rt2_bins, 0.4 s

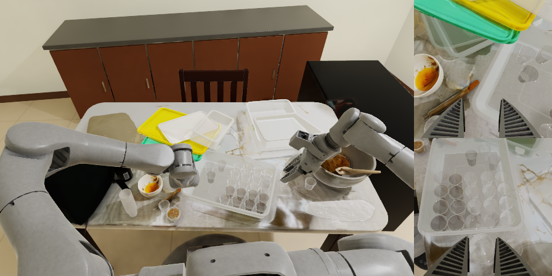R 488 -295 128, 22 38 -90, 87 -49 1, 42. L 511 89 92, 43 2 -90, 6 -100 0, 60. Camera -112 41 914, 73 -5 -68, -9 -100 -3

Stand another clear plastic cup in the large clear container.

0 128 128 128 128 128 128 169 103 162 127 127 128 165 123
